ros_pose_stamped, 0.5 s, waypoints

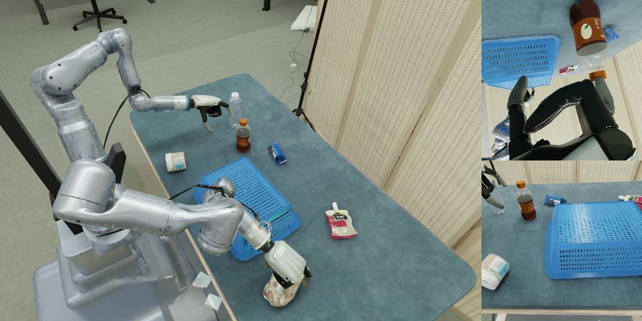R 377 -388 69, 32 20 -93, 52 -85 0, 96, tips -41 74 134, -48 160 139, -44 86 82, -52 85 64, -65 83 51. L 472 220 152, 28 -80 -53, 96 21 18, 95, tips 33 68 135, 49 153 142, 48 82 96, 54 78 73, 64 80 57. Camera 89 -647 946, 33 60 -73, 88 -48 0
right_pose: {position: {x: 0.3771, y: -0.3879, z: 0.0691}, orientation: {x: -0.946, y: -0.264, z: -0.182, w: 0.053}}
right_gripper: {position: 0.0961}
right_thumb: {thumb_x: -0.0406, thumb_y: 0.0742, thumb_z: 0.1336}
right_index: {index_x: -0.0476, index_y: 0.1596, index_z: 0.1386}
right_middle: {middle_x: -0.0437, middle_y: 0.0863, middle_z: 0.0817}
right_ring: {ring_x: -0.0523, ring_y: 0.0847, ring_z: 0.0637}
right_little: {little_x: -0.0654, little_y: 0.0830, little_z: 0.0511}
left_pose: {position: {x: 0.4717, y: 0.2201, z: 0.1517}, orientation: {x: 0.580, y: 0.655, z: -0.239, w: 0.421}}
left_gripper: {position: 0.0950}
left_thumb: {thumb_x: 0.0330, thumb_y: 0.0682, thumb_z: 0.1350}
left_index: {index_x: 0.0490, index_y: 0.1528, index_z: 0.1419}
left_middle: {middle_x: 0.0483, middle_y: 0.0815, middle_z: 0.0960}
left_ring: {ring_x: 0.0538, ring_y: 0.0781, ring_z: 0.0730}
left_little: {little_x: 0.0643, little_y: 0.0805, little_z: 0.0570}

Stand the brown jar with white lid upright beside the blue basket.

right_pose: {position: {x: 0.3787, y: -0.3879, z: 0.1068}, orientation: {x: -0.945, y: -0.264, z: -0.183, w: 0.052}}
right_gripper: {position: 0.1024}
right_index: {index_x: -0.0477, index_y: 0.1593, index_z: 0.1386}
left_pose: {position: {x: 0.4130, y: 0.1928, z: 0.1268}, orientation: {x: 0.773, y: 0.505, z: -0.192, w: 0.333}}
left_gripper: {position: 0.1017}
left_thumb: {thumb_x: 0.0328, thumb_y: 0.0689, thumb_z: 0.1347}
left_index: {index_x: 0.0492, index_y: 0.1521, index_z: 0.1420}
